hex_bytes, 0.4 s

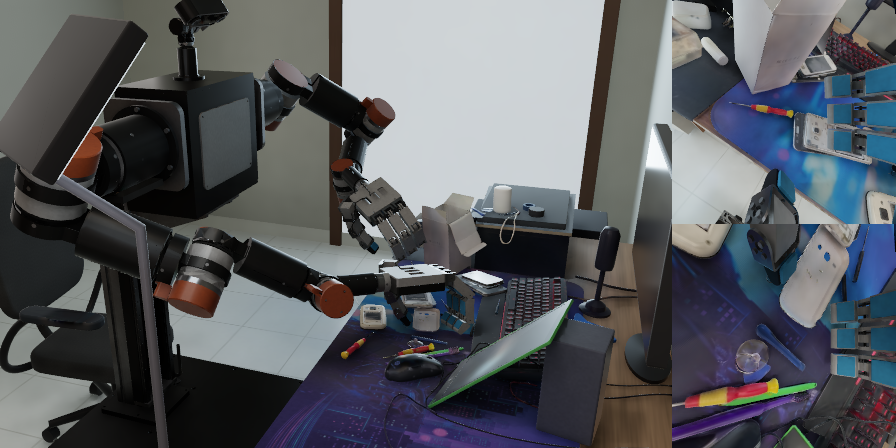R 203 735 1371, 9 99 -8, -96 11 26, 60, tips -99 -57 141, -113 -131 143, -86 -148 140, -59 -164 137. L 130 663 1622, 37 90 24, 76 -14 -64, 57, tips -101 59 139, -109 131 141, -82 147 140, -51 156 134. Camera 754, 0 34 94, 100 0 0

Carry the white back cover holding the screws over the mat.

7FE8038248058097FD91D800800800800800800800800800800800800800800800800800800991800800800800800800800800800800800800
